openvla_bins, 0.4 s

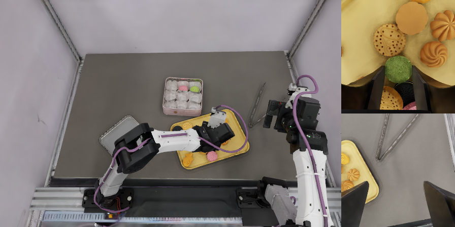R 400 26 849, 18 -32 93, 98 16 -14, 87. L 173 115 1012, 26 -14 96, 94 28 -21, 43. Camera 965, -4 -49 -87

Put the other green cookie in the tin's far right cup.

128 128 128 128 128 128 255 126 113 103 128 128 128 0
